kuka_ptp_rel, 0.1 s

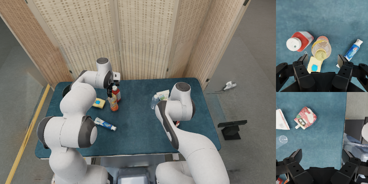R joints 1 -41 -1 -154 0 112 45, 324 -247 302, -1 1 -100, -100 0 1, 85. L joints -4 6 -6 -117 0 124 33, 567 154 251, 1 -1 -100, -100 -3 -1, 65. Camera -115 -26 1236, 57 -2 -82, -3 -100 0

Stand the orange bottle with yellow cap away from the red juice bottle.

L: PTP_REL {A1 0.05, A2 0.02, A3 -0.05, A4 -0.02, A5 0.04, A6 0.00, A7 -0.02}
L: GRIP(65.0)
